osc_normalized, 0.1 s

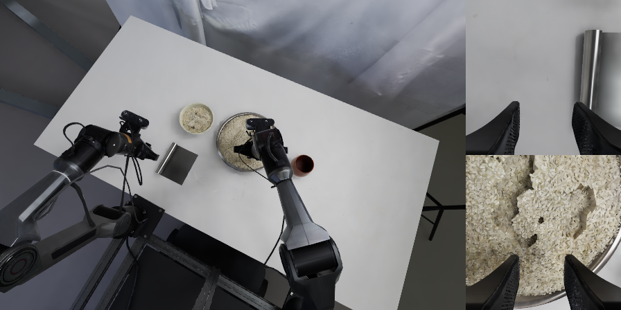R 388 11 83, 16 7 -98, 43 -90 1, 33. L 225 355 114, 22 9 -97, 1 -100 -9, 37. Camera 168 -2 786, 24 12 -96, 44 -90 0

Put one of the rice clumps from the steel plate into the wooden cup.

[-0.001, 0.001, -0.051, 0.000, 0.000, 0.000, 0.35, 0.000, 0.000, 0.000, 0.000, 0.000, 0.000, 0.25]
